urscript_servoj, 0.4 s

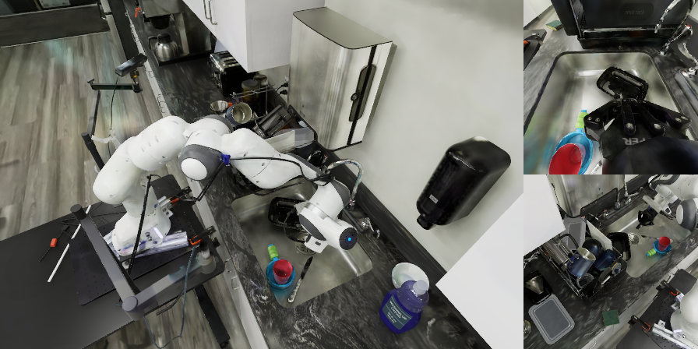R joints -41 50 -4 -85 43 100 34, 530 -291 193, 15 74 -66, 98 -20 0, 1. Camera 8 -813 1172, 37 59 -71, 85 -53 0
servoj([-0.7241, 0.8718, -0.0622, -1.4918, 0.7435, 1.7424, 0.5908])
rq_move(253)

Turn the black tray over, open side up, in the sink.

servoj([-0.7215, 0.8193, -0.0255, -1.6314, 0.7859, 1.9032, 0.2545])
rq_move(210)
